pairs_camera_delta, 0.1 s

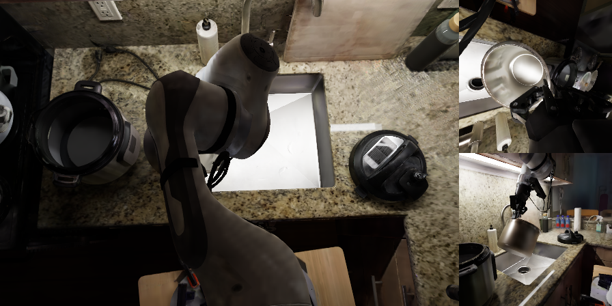R -138 -48 729, -53 28 80, -82 4 -57, 12. Camera 989, 0 -23 -97

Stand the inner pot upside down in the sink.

position x=+18 y=-10 z=+37 rotation rx=-0.5 ry=-3.8 rz=+4.9 grip=-12
